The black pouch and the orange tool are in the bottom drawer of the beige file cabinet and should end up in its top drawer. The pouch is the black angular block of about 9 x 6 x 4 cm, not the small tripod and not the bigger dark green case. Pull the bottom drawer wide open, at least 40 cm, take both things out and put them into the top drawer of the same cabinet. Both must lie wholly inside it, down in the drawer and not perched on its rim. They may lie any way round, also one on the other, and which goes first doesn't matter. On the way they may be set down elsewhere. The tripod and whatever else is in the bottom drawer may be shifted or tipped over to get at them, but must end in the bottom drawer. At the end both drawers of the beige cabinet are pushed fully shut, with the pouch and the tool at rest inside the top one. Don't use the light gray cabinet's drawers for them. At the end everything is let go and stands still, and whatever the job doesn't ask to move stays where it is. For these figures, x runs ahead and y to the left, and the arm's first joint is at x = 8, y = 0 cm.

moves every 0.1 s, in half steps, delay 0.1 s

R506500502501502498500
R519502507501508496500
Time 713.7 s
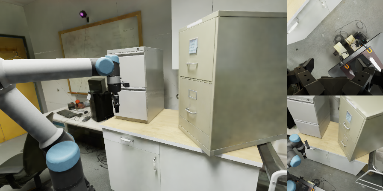C513 R458562441498600501529502404085

R541504516503516493500
R567506527505526487500
R597508539509536482500
R625510548513548477500
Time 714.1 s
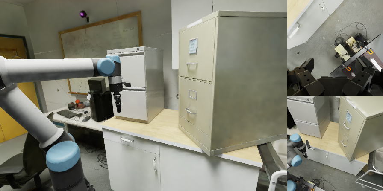C513 R462562443501600502524502403085

R650512556517558473500
R670512560522566468500
R687512560527574465500
R701512559532580463500
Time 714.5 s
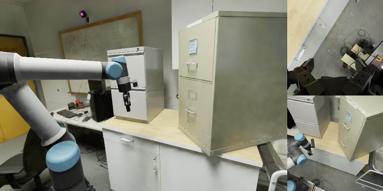C513 R479563449513599508502507400085

R708512555536584463500
R713510549541588463500
R714510542545588462500
R708508534550588462500
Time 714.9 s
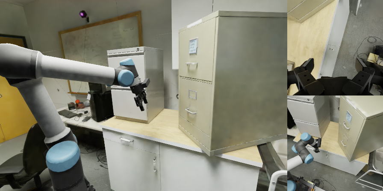C513 R503564456532594514471524407085

R701508525553586463500
R692506516557582465500
R678506509558578467500
R662506500558572469500
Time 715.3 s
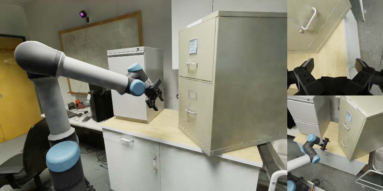C513 R528565460552583518447548430085

R645506493557566471500
R627506489553560474500
R607506485548552476500
R588506484542544480500
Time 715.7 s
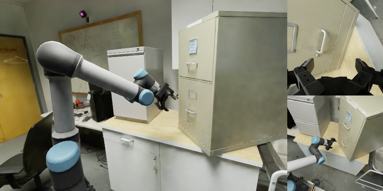C513 R546565460567571520439569461085

R568506486535534484500
R548504487526524489500
R532504491516516493500
R517504494509508495500
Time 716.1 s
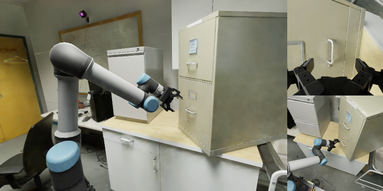C513 R554565459575563519440578481085

R510504496505504498500
R506504496
R503506497
R501506498
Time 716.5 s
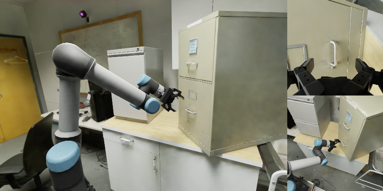C513 R556565458577561519441579485085

R501506498
R498506499
R498504499
hold
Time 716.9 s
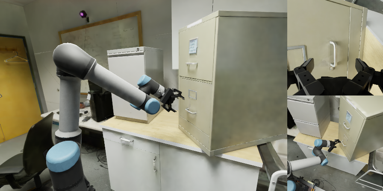C513 R557566458577561519441579486085

hold
hold
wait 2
R509506506500500500460
R515512510500500500460
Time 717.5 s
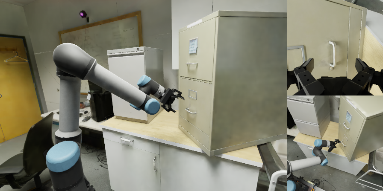C513 R556566458577561519440579486085

R524520516500500500460
R531522519
R532524522500500500460
R529520520500500500465
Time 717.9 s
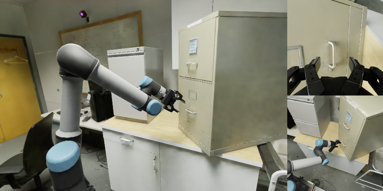C513 R559569459576562519440579485052

R529522520500500500479
R530522521500500500480
R532524522501500498489
R533524524
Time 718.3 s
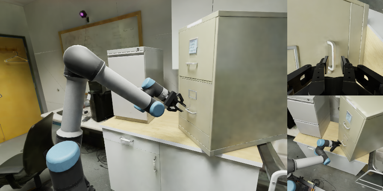C513 R562572461576562519440578485025

R532524523
R528520522
R527518519
R525516519
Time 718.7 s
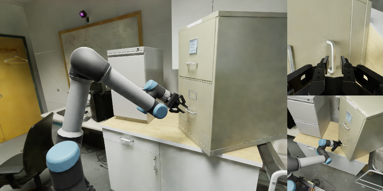C513 R566575463576562519440579485025

R523516518
R521514517
R519512516
R518512514
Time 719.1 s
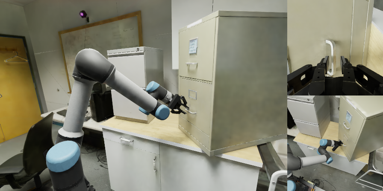C513 R569577465576562519440579485025

R516510513500498500500
R514508512
R513508512
R513506512
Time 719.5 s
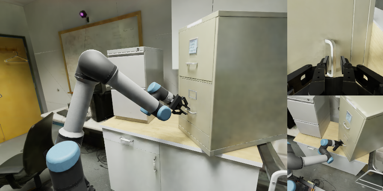C513 R570579466576562519440579485025

R511506511
R512506509
R510504508
R510504508
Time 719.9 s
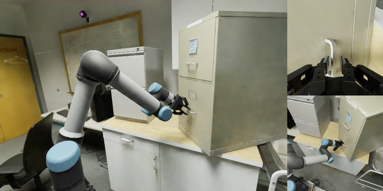C513 R572580467576562519440578485025

R508502507
R508502507
R506502507
R506502507
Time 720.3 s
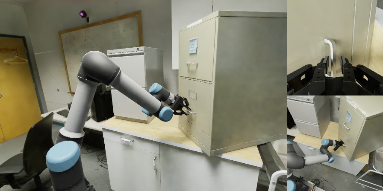C513 R573581467576562519440578485025

R508502507
R508502507
R508502507
R508502507
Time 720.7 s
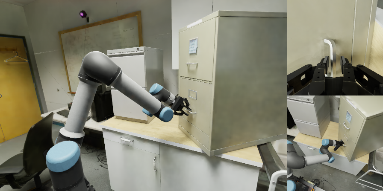C513 R573581467576562519440578485025

R509502506
R507500505
R505500504501500498491
R503498503501500498491
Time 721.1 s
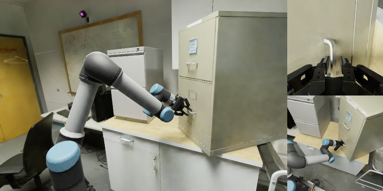C513 R574582468576562519440578485025

R503498503501500498487
R503496503501500498487
R501498503500500500490
R501498503500500500492
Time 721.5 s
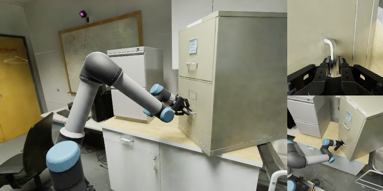C513 R574582468576562520440579485014

R499500502500500500487
R497500501500500500488
R494498498500500500488
R494498498500500500489
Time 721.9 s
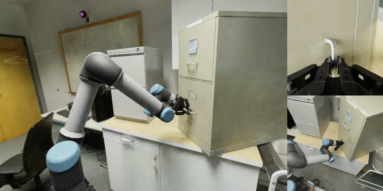C513 R574582468576561520440579485011

R494498498
R494498498
R494498498
R494498498
R494498498
R494498498
R483498495
R471498493
R461498491
R453498488
R449498486
R448498485502498501490
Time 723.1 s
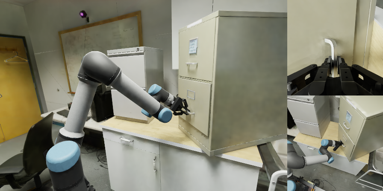C513 R571582467577561520440579485011

R446498485
R448498485
R448498485
R448498485
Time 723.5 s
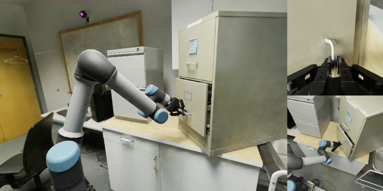C513 R565582466576561520440579485011

R448498485
R448498485
R446498485
R446498485
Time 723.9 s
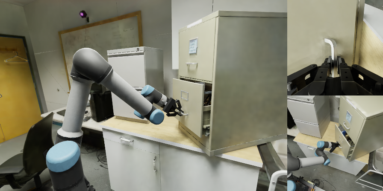C513 R559582464576561521440579485011

R446498485
R448498485
R448498485
R448498485
